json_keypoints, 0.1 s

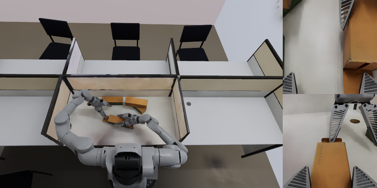R 408 144 58, 20 82 -54, 97 -23 0, 80. L 497 233 40, -8 -49 -87, -99 17 0, 118. Camera -151 -42 1434, 52 -2 -85, 0 -100 3
{"right": {"points": [384.6, 45.6, 123.4, 359.7, 155.1, 58.1, 456.6, 132.1, 58.5]}, "left": {"points": [507.2, 291.5, 144.6, 429.1, 244.4, 40.4, 565.6, 221.1, 40.6]}}

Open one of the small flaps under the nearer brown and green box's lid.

{"right": {"points": [384.4, 45.6, 123.4, 379.0, 150.5, 58.2, 437.3, 136.7, 58.5]}, "left": {"points": [508.0, 286.2, 142.8, 429.6, 238.3, 38.6, 567.5, 215.5, 39.1]}}
